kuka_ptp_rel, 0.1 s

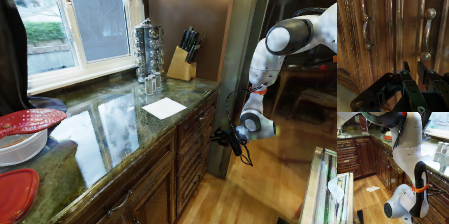R joints -18 57 -6 -119 145 123 -82, 552 -158 -291, 82 14 -56, 55 8 83, 21. Camera 205 604 338, 61 -63 -48, -72 -69 0

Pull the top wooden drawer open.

PTP_REL {A1 0.04, A2 -1.98, A3 0.20, A4 -1.48, A5 0.11, A6 0.69, A7 -0.07}
GRIP(32.9)
